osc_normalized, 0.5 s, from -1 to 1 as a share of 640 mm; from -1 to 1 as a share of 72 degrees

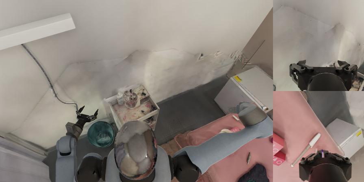R 391 -802 282, 24 -49 -84, 91 -19 37, 7. L 418 317 427, 92 -28 -27, -28 -96 3, 103. Camera -101 -11 1398, 55 1 -83, -2 -100 -2

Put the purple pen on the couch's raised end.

[0.001, 0.000, -0.009, 0.000, 0.000, 0.000, 1.00, 0.000, 0.000, 0.000, 0.000, 0.000, 0.000, -1.00]
